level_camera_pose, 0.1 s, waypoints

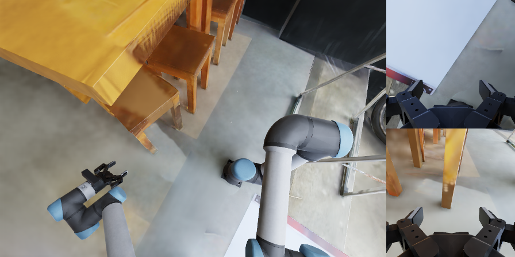R -389 834 119, 51 54 67, 83 -11 -55, 85. L 302 800 -257, -4 98 18, -100 -5 5, 85. Camera 1071, 0 92 38, 100 0 0
R403709280551554567583489445085 L576700186496598518400495505085

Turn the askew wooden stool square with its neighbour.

R406714299563539567574496432085 L607705189486597521408495461085
